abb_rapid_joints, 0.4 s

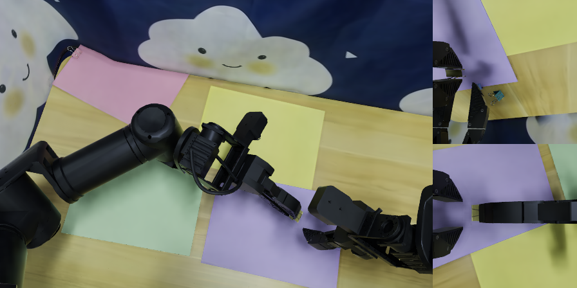R joints -81 -72 95 -145 -85 63 -9, 260 -159 68, 8 28 -96, 95 -32 -2, 38. L joints -37 32 -55 -98 139 56 46, 278 -105 76, -26 -72 -64, -20 -61 77, 16. Camera 174 33 793, 29 6 -96, 19 -98 0
T_ROB_R: MoveAbsJ [-80.6,-72.4,94.6,-145.0,-85.4,63.4,-9.2], vmax, fine, tool0;
T_ROB_R: g_MoveTo 38.4;
T_ROB_L: MoveAbsJ [-37.1,31.6,-55.2,-98.5,139.0,55.8,45.6], vmax, fine, tool0;
T_ROB_L: g_MoveTo 15.7;

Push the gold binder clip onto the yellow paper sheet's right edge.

T_ROB_R: MoveAbsJ [-83.3,-73.2,92.4,-139.4,-103.8,64.8,-22.0], vmax, fine, tool0;
T_ROB_R: g_MoveTo 28.1;
T_ROB_L: MoveAbsJ [-40.6,38.0,-52.4,-100.2,146.8,57.7,48.1], vmax, fine, tool0;
T_ROB_L: g_MoveTo 14.4;
